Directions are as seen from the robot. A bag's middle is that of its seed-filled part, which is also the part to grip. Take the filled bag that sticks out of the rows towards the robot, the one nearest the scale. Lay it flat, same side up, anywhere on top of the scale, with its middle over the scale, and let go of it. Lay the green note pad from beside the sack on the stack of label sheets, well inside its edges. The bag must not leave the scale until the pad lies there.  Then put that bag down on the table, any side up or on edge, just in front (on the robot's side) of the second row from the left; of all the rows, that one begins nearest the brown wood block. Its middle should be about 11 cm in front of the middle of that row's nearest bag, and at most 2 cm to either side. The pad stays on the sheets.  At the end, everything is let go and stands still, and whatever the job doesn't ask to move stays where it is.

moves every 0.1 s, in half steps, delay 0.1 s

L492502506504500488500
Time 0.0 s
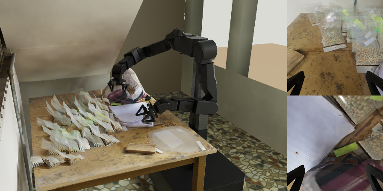C519 R454669744497600497411498546099e485605817 L495670633414537465464502593100e610667667

L486504510509500476500
L465488517509502476500
L453482528509502476500
L443484538511502476500
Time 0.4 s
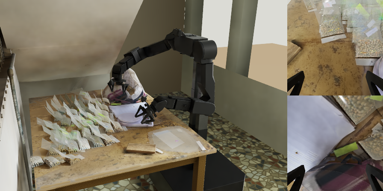C519 R454669744497600497411498546099e485605817 L493673635423556469464502593100e603667666

L436492542513502472500
L432500544513502468500
L432506546513504468500
L434512546513504466500
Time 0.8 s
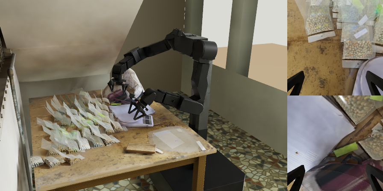C519 R454669744497600497411498546099e485605817 L482671643436573475464501593100e584666666

L436516542513502464500e398472488
L437520538511502468500e408468485
L447526530507504472500
L463530525509502476500
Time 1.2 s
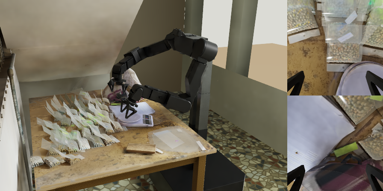C519 R454669744497600497411498546099e485605817 L470672650454587483465500594100e565662665

L475534517507502480500
L482530507505502482500e469480479
L488528506505500482500e473480475
L488522498501502484500
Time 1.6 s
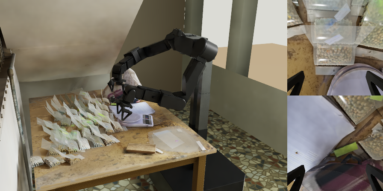C519 R454669744497600497411498546099e485605817 L465678655464593489466498594100e557658664

L494516488500500488500
L498516490500500492500
L498516492
L498518492e495490476
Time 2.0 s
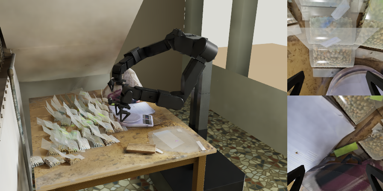C519 R454669744497600497411498546099e485605817 L463681655469595490466499594100e554656663

L496516492500500494500e493488472
L499510484494502494500
L498504490
L500502494
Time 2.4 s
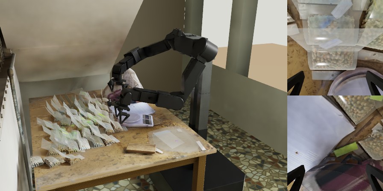C519 R454669744497600497411498546099e485605817 L463683655471595491466499594100e554655660

L500502494
L500502494
L500500494
L498500496
hold
